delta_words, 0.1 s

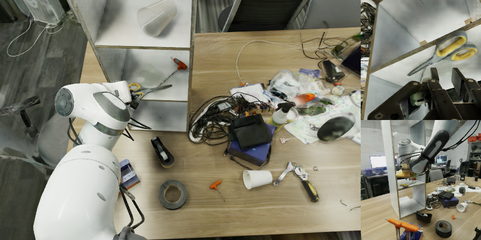R -178 755 498, 30 77 56, -82 -10 57, 26. Camera 1155, 0 89 46, 100 0 0

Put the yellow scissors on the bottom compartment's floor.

R right 3 down 8 away 5 cw 1 close 1
